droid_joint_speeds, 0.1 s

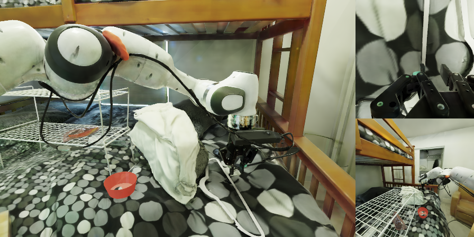R joints 9 63 -27 -57 28 116 -77, 776 -80 103, 0 0 -100, -87 50 0, 33. Camera 224 -469 501, 57 76 -30, 80 -60 -1

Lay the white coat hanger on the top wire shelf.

[-0.12, 0.29, 0.08, 0.23, 0.01, 0.08, 0.01, 0.63]
